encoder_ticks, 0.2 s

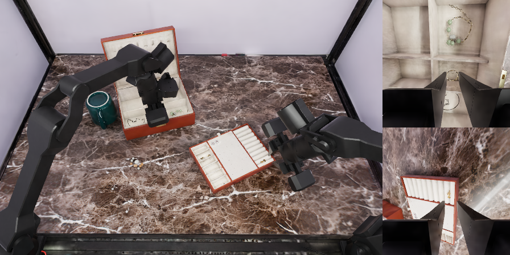R joints 37 78 45 -35 0 100, 236 -225 71, 29 23 -93, -84 -41 -37, 19. L joints -34 139 123 -67 0 38, 418 122 46, 11 -8 -99, -95 -31 -8, 16. Camera -121 0 721, 58 1 -82, 2 -100 0
2465,2940,2560,1653,2043,3183,19,1663,3629,3452,1291,2049,2480,16

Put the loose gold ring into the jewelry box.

2465,2940,2560,1653,2043,3183,19,1662,3643,3441,1308,2047,2480,11
